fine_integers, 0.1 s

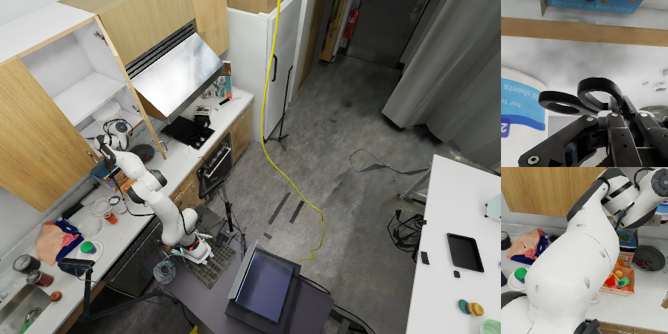R 816 -110 562, 73 19 -66, -24 97 1, 8. Camera -697 215 1871, 35 -47 -81, -80 -60 0
81631,-11018,56195,-2748,22757,1352,822

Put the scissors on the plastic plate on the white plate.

80861,-11033,56252,-2590,22771,1268,1
